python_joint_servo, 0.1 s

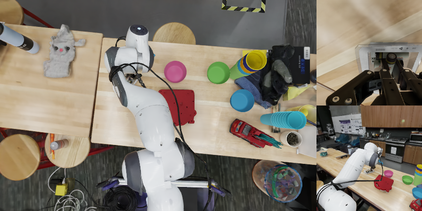R joints -2 53 16 -69 6 105 -132, 666 180 29, -31 28 -91, -66 -75 -1, 14. Camera 449 -3 963, 6 3 -100, -1 -100 -3
arm.servo_j([-0.037, 0.932, 0.283, -1.201, 0.108, 1.837, -2.303])
arm.gripper.move(0.014)

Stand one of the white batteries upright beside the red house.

arm.servo_j([-0.037, 0.920, 0.284, -1.204, 0.107, 1.830, -2.303])
arm.gripper.move(0.000)
